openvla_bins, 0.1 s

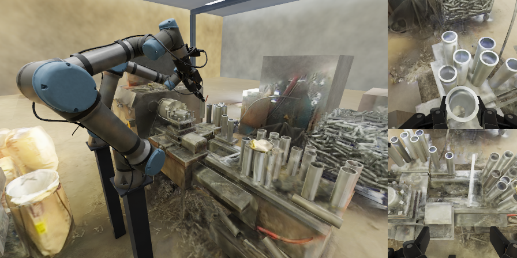R 0 -214 932, 37 69 63, 65 29 -70, 88. L 67 -235 1450, 59 64 48, 33 35 -88, 44. Camera 1496, 0 -93 -37

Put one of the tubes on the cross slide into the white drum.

128 128 128 128 128 128 255 114 114 124 128 126 127 10
